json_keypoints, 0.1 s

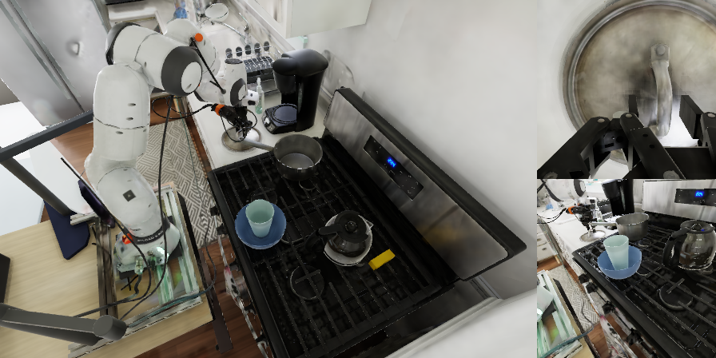R 452 367 42, 0 -1 -100, -38 93 0, 44. Camera 183 -535 867, 26 57 -78, 91 -41 0
{"arm": {"points": [452.4, 368.1, 162.1, 464.3, 338.0, 42.2, 440.3, 396.8, 41.9]}}

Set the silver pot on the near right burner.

{"arm": {"points": [452.8, 369.1, 172.7, 464.5, 339.7, 52.6, 440.3, 398.7, 52.8]}}
